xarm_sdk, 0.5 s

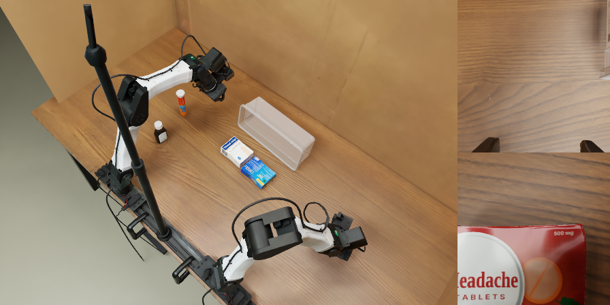R 358 -426 36, 48 11 -87, 23 -97 0, 90. L 483 221 170, 41 -2 -91, -5 -100 0, 39. Camera -205 -472 1302, 39 36 -85, 68 -74 0
right.set_servo_cartesian([357.6, -426.2, 35.9, 179.7, -29.4, 13.2])
right.set_gripper_position(790)
left.set_servo_cartesian([483.2, 220.7, 170.1, 179.7, -24.1, -2.6])
left.set_gripper_position(345)

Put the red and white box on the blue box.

right.set_servo_cartesian([355.1, -416.3, 22.4, 180.7, -28.6, 14.3])
right.set_gripper_position(782)
left.set_servo_cartesian([483.3, 220.6, 170.0, 179.7, -24.0, -2.6])
left.set_gripper_position(352)
